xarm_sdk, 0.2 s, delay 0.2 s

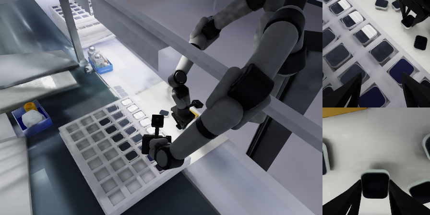R 283 102 12, 1 0 -100, -79 61 -1, 36. L 335 302 120, 16 -70 -70, -98 -22 0, 55. Camera 170 806 846, 20 -67 -71, -96 -29 0
right.set_servo_cartesian([283.0, 101.9, 11.7, -179.3, 0.2, -127.6])
right.set_gripper_position(343)
left.set_servo_cartesian([335.4, 302.5, 120.3, -179.8, -45.7, -77.5])
left.set_gripper_position(522)

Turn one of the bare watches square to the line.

right.set_servo_cartesian([282.1, 103.4, 7.9, -179.7, 0.3, -127.6])
right.set_gripper_position(279)
left.set_servo_cartesian([335.5, 302.5, 120.4, -179.8, -45.7, -77.5])
left.set_gripper_position(514)
